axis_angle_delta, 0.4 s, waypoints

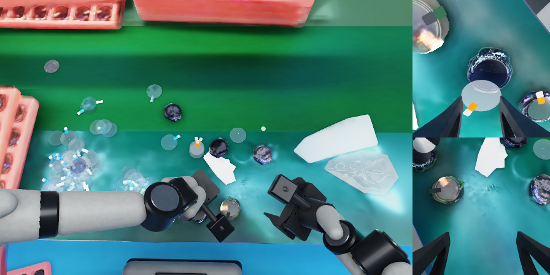R 351 -262 78, 32 53 -79, 85 -52 0, 68. L 357 -76 38, 0 2 -100, -67 74 2, 37. Camera 257 -121 794, 32 2 -95, 1 -100 -2

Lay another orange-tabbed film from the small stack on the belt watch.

right gripper: 6.9
left position: -1.3 -0.3 -0.6; rotation: -0.33 -0.40 0.85 1.9; gripper: 3.2
